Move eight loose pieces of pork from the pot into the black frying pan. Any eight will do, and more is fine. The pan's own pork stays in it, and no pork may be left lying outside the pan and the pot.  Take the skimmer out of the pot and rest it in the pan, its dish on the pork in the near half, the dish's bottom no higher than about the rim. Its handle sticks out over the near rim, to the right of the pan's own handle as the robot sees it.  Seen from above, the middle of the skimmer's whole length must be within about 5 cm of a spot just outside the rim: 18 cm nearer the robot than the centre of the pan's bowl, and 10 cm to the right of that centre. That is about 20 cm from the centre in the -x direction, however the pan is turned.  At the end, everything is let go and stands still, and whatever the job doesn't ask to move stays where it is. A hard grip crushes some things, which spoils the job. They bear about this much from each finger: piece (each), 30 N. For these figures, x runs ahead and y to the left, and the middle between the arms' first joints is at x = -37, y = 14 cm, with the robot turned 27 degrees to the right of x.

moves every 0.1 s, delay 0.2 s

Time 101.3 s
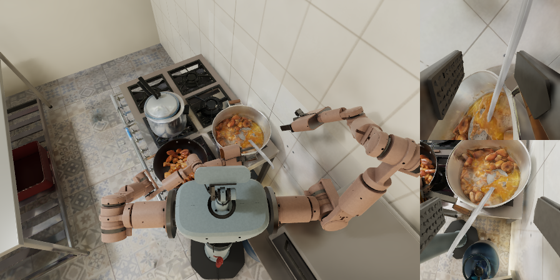C559 R593732413461582541581510558082e608625323 L562788398591516539515574435046e421785344

L505504493504502498500
L501502499
hold
hold
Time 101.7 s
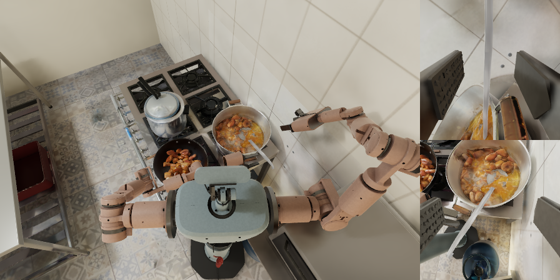C559 R593732413461582541581510558082e608625323 L564791395592511537515578440046e419783347

L508501502501500501500
L516502505
L522502506501500500490
L525502508501500500490
L523500507
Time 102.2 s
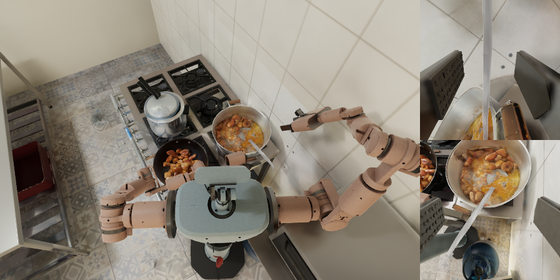C559 R593732413461582541581510558082e608625323 L569792397592511537514580441040e424781349

L519499505
L510499503500500500463
L503499501500500500463
L500500500500500500489
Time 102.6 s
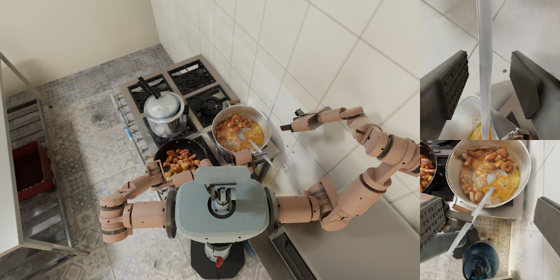C559 R593732413461582541581510558082e608625323 L577792399592511537514580441012e431777353

L500500500499500499491
L500500500499500499491
L500500499499500500491
hold
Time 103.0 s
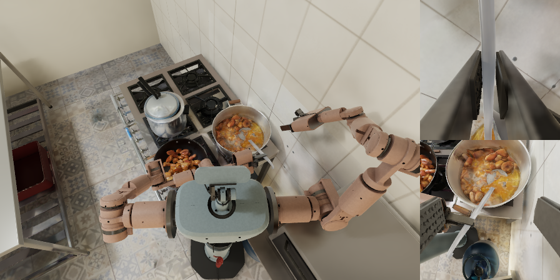C559 R593732413461582541581510558082e608625323 L577792399592510538514581443010e432776353

hold
hold
hold
hold
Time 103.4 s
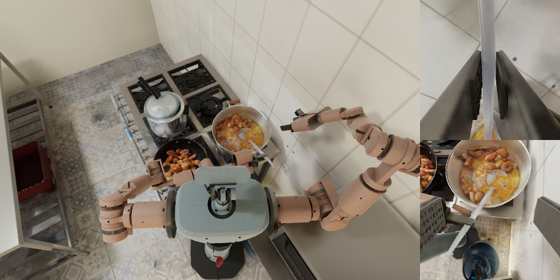C559 R593732413461582541581510558082e608625323 L577791399592511537514580442010e432776353

L500492502499500500491
L499484503497500499491
L498473505495500499491
L497465508494500499491
L495461513492500498491
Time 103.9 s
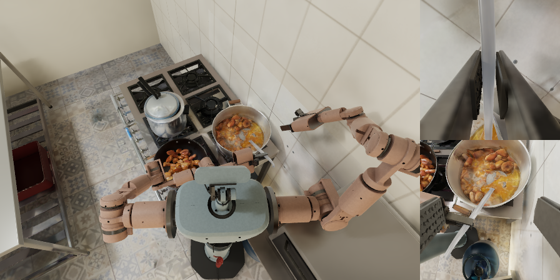C559 R593732413461582541581510558082e608625323 L577786400592513536514576437010e432776354

L493461517492500498491
L487452528488498497491
L482444537483497496491
L477444545482496495491
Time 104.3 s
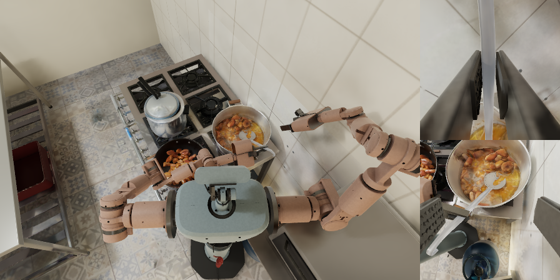C559 R593732413461582541581510558082e608625323 L573770407593515535519561423010e432774356

L474447550481495495491
L474454557481495494491e492466533
L475458561481495494491e492462533
L474466566482495493491
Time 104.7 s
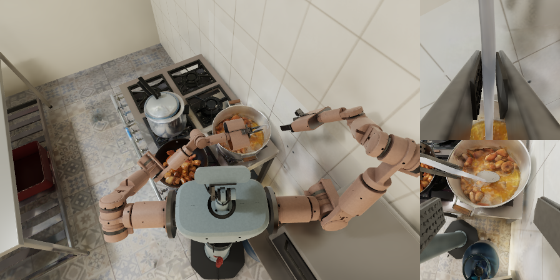C559 R593732413461582541581510558082e608625323 L564751423592517535528535411010e432766364

L475471568482494492491
L468480566482494489491
L461485563484495486491
L452495559485495484491
